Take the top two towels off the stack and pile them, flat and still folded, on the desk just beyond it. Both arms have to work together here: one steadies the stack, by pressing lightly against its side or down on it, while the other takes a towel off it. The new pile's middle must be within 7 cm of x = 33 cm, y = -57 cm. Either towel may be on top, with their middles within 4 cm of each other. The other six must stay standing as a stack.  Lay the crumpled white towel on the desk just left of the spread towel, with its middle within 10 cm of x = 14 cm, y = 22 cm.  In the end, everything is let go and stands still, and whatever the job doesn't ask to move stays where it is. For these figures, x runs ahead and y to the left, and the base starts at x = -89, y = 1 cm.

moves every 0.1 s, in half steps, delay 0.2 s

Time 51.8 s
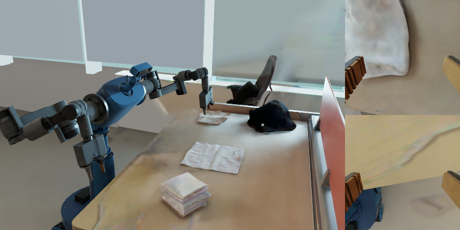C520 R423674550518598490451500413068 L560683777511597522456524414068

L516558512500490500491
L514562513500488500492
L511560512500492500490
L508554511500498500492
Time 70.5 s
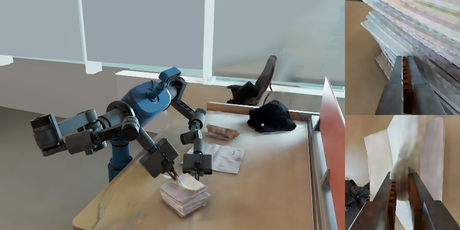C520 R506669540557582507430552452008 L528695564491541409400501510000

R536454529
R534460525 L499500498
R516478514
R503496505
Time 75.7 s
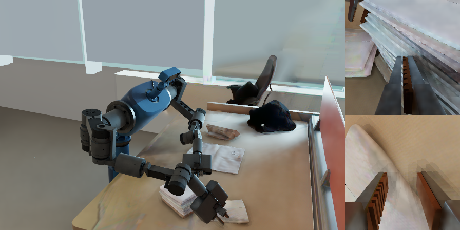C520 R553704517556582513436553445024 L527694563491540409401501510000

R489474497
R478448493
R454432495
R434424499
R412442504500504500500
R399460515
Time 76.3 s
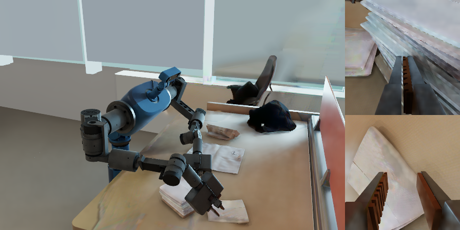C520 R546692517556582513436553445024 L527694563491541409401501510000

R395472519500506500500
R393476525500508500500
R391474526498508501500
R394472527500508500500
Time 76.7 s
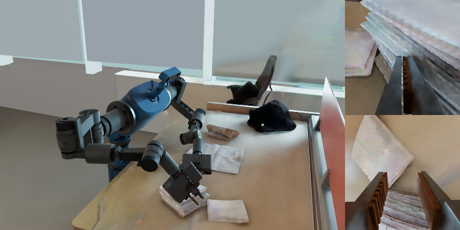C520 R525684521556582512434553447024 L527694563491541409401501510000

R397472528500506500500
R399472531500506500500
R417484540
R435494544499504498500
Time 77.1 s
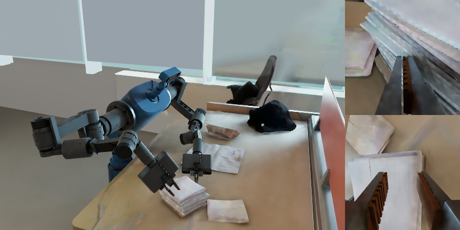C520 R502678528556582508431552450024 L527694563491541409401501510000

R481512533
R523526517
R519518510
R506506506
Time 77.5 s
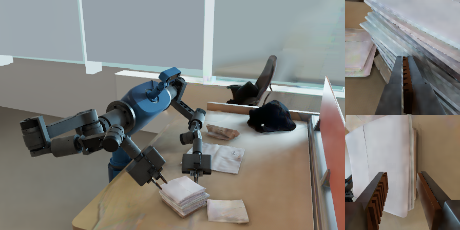C520 R493678536557582507431553452024 L527694563491541409401501510000

hold
hold
hold
R505514502504502503500
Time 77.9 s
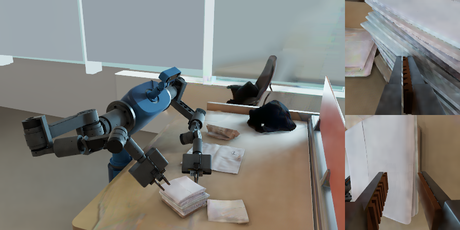C520 R495679537557582507431553451024 L527694563491541409401501510000

R510528506505502504500
R512534510504502503500
R514534509505502502500
R513528507504502503500
R512522505504502503500
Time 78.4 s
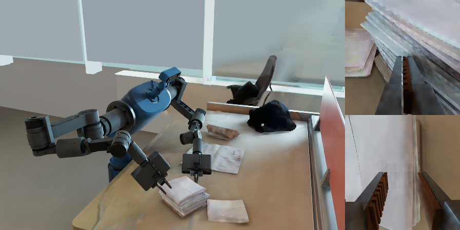C520 R497685538556582509429553454024 L527694563491541409401501510000

R507510505503500501494
R504500503501500502494
R504498503500500500492
R504498503500498500493
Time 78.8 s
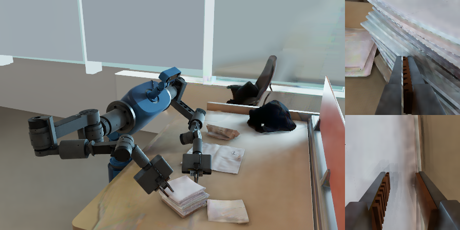C520 R499689539555583510427553456020 L527694563491541409401501510000

R504502503
R505508504
R504510503
R504510503
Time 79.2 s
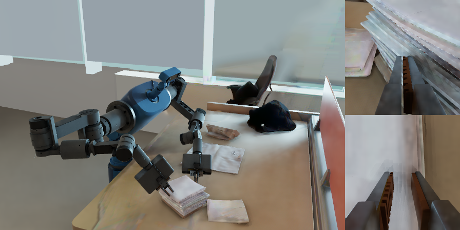C520 R500689540555583510428553456014 L527694563491541409401501510000

R504504503500500500486
R501502502500500500486
R500502500500500500490
R500500500500500500491
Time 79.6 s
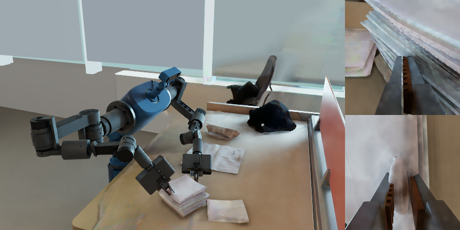C520 R500690540555583510428553456010 L527694563491541409401501510000

R500500500500500500491
R501482502
R504466503 L499500498
R509450504
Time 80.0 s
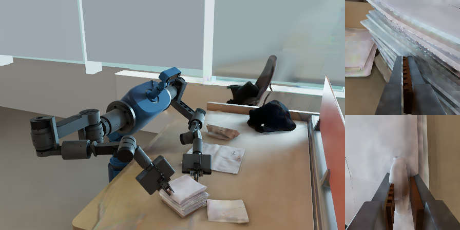C520 R500689540554583510427553456010 L527694563491541409401501510000

R514436509
R524434515
R531438520
R537442523 L499502498
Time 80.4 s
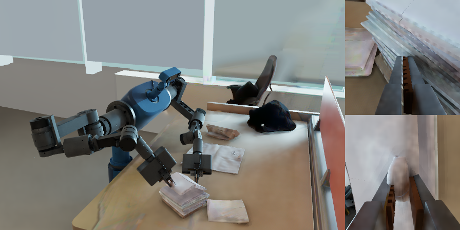C520 R502679541554583510427553456010 L527695563491541409400501510000

R540446524
R537452523
R533460523 L500500500
R518478513
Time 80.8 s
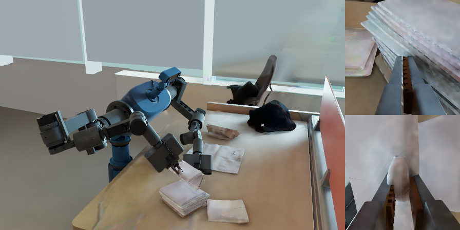C520 R510667546554583510427553456010 L527695563492541409400501510000

R505494504
hold
hold
hold
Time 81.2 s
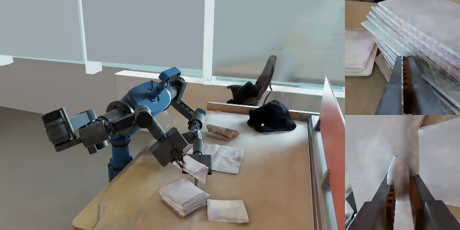C520 R513663548554583510427553456010 L527695563492541409400501510000

hold
R525494487 L500490518
R551488473 L503478535
R569486472500496500491 L508474545
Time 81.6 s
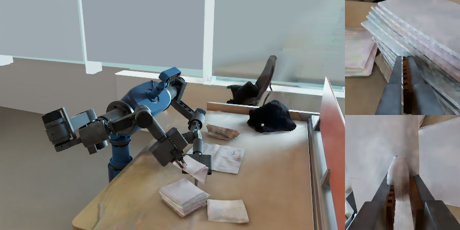C520 R514662547555583510427553456010 L526694564491541409401501510000

R580488471500494500491 L508470550
R584494480500486500491 L510474544
R588500487500480500491 L508478536
R590510500501476502491 L506488520
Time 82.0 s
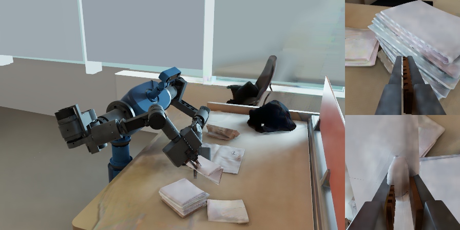C520 R530659540555583512430553453009 L527689573491541409401500510000

R589516505501474502491 L505498504
R586522513501476502491
R585528519500476500491
R580540519500480500491
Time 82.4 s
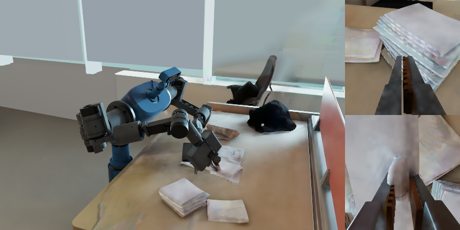C520 R549661539551583521440553440009 L527686577491541409401501510000

R575550517501486502491
R564564509501492502491
R554572503
R523580492
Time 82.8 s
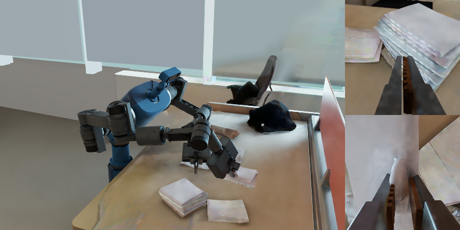C520 R566670541548583528448552433009 L528686577491541409401501510000

R495584491
R468560460
R448538444
R443528435
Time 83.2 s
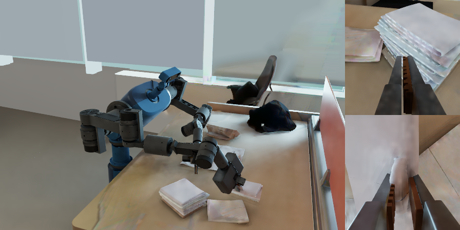C520 R569686539547583529448553433009 L528686577491541409400501510000

R445526430
R457540444
R467554459
R482548478
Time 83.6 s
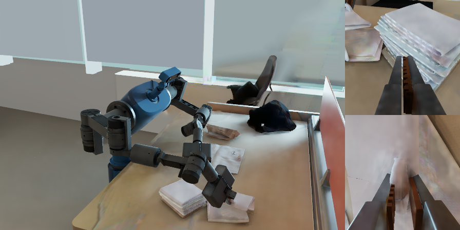C520 R558693526548583529448553433009 L528686577491541409401501510000

R492540489
R496518497500500500516
R500498500500500500516
R500496500
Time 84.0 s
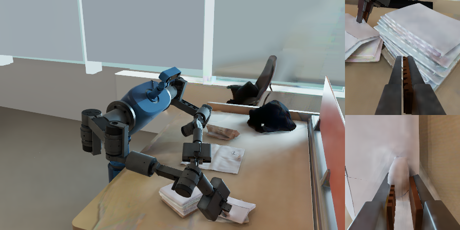C520 R554702521547583528448553433014 L528686577491541409401501510000

hold
hold
hold
hold
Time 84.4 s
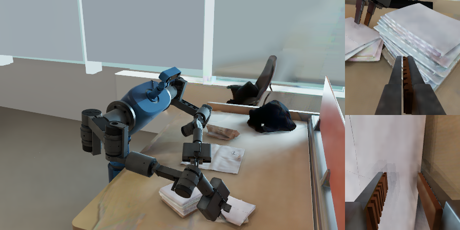C520 R554702522548583529448553433025 L528686577491541409401501510000

hold
hold
R490482494
R480466488
R474454480
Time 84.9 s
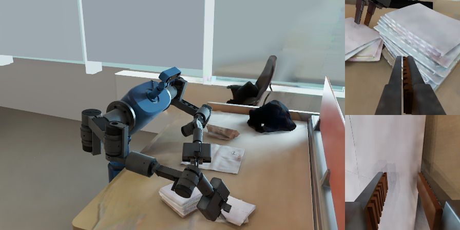C520 R554701522548583529448553433025 L528686577491541409401501510000

R468446478
R472450481
R478460484
R489478492
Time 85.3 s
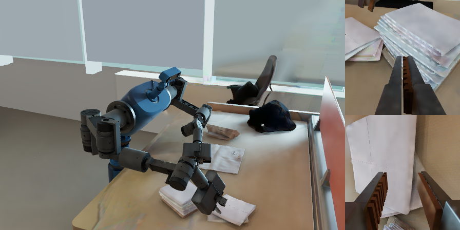C520 R548691518548583529448553433025 L528686577491541409401501510000

R496494497
hold
hold
hold
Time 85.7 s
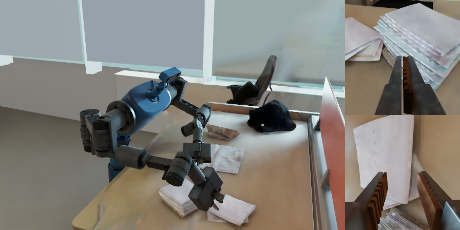C520 R546687517548583529448553433025 L528686577491541409401501510000

hold
hold
hold
hold
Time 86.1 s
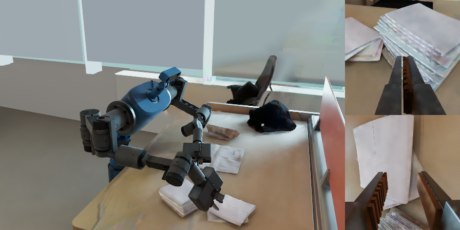C520 R546687517548583529448553433025 L528686577491541409401501510000

hold
hold
hold
hold
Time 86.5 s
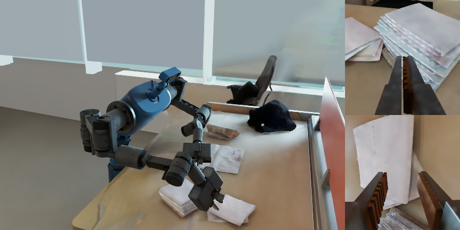C520 R546687517548583529448553433025 L528686577491541409401501510000

hold
hold
hold
hold
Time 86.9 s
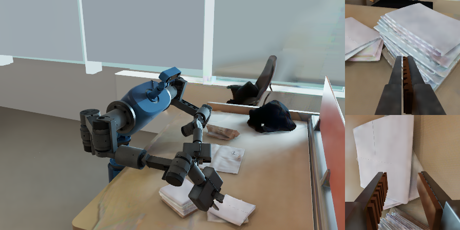C520 R546687517548583529448553433025 L528686577491541409401501510000

done
